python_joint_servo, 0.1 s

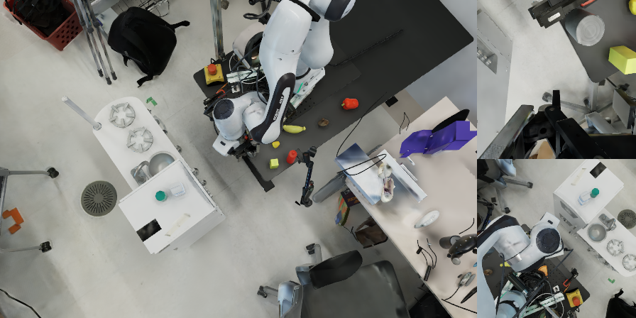R joints 2 -3 23 -155 35 150 -68, 358 202 692, -8 26 -96, -88 44 19, 57. Camera 535 456 2027, -11 -18 -98, -85 53 -1
arm.servo_j([0.038, -0.058, 0.404, -2.699, 0.611, 2.617, -1.181])
arm.gripper.move(0.057)

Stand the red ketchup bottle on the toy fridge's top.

arm.servo_j([0.217, -0.302, 0.404, -2.912, 0.913, 2.552, -1.709])
arm.gripper.move(0.058)
